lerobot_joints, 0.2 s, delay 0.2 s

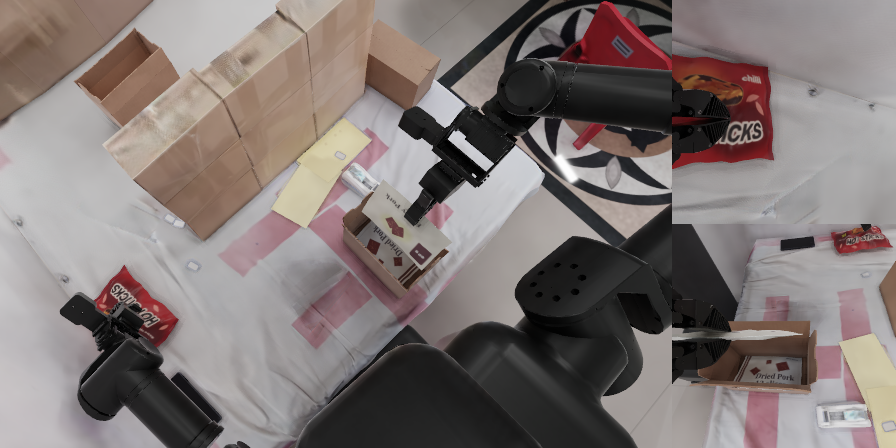R joints -40 -100 54 -120 -137 60 -16, 245 -302 302, -1 47 -88, 1 -88 -47, 4. L joints -24 3 6 -71 1 55 1, 589 300 70, 59 8 -80, 13 -99 -1, 0. Camera 170 -21 1101, 20 -19 -96, -68 -73 0
{"right_j1.pos": -39.6, "right_j2.pos": -99.7, "right_j3.pos": 54.4, "right_j4.pos": -120.3, "right_j5.pos": -137.1, "right_j6.pos": 60.3, "right_j7.pos": -16.4, "right_grip.pos": 4, "left_j1.pos": -24.5, "left_j2.pos": 3.0, "left_j3.pos": 5.5, "left_j4.pos": -71.5, "left_j5.pos": 0.5, "left_j6.pos": 54.6, "left_j7.pos": 1.4, "left_grip.pos": 0}

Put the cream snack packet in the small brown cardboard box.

{"right_j1.pos": -39.6, "right_j2.pos": -99.7, "right_j3.pos": 54.4, "right_j4.pos": -120.3, "right_j5.pos": -137.1, "right_j6.pos": 60.3, "right_j7.pos": -16.4, "right_grip.pos": 0, "left_j1.pos": -27.8, "left_j2.pos": 2.6, "left_j3.pos": 5.8, "left_j4.pos": -67.4, "left_j5.pos": 1.3, "left_j6.pos": 54.0, "left_j7.pos": 2.6, "left_grip.pos": 0}
